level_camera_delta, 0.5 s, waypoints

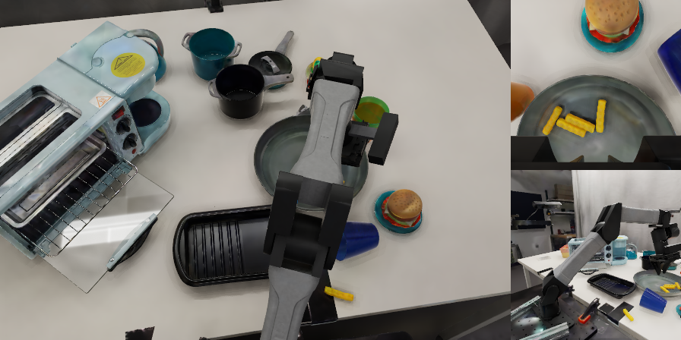R 147 738 483, 31 95 1, -40 14 -91, 27. Camera 830, 1 86 52, 100 -1 0

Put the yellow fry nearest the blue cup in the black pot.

R521506490496504498502
